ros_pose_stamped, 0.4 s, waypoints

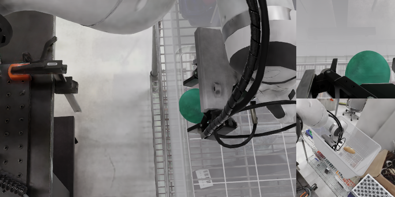R 588 71 30, -54 -1 -84, -3 100 0, 88. Camera 506 -221 814, 1 37 -93, 100 -3 0
pose: {position: {x: 0.5884, y: 0.0714, z: 0.0295}, orientation: {x: 0.013, y: -0.959, z: 0.004, w: 0.282}}
gripper: {position: 0.0880}

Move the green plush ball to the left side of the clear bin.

pose: {position: {x: 0.5943, y: 0.0715, z: 0.0222}, orientation: {x: 0.013, y: -0.962, z: 0.003, w: 0.272}}
